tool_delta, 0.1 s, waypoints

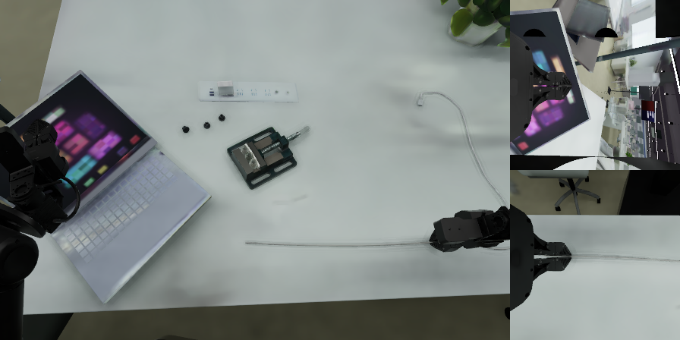R 537 821 162, -1 100 0, -7 0 100, 3. L -422 685 374, -41 44 80, 89 0 45, 0. Camera 852, 8 92 39, 100 -8 0

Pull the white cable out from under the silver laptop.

R488502510500500499497 L501500500500500501500
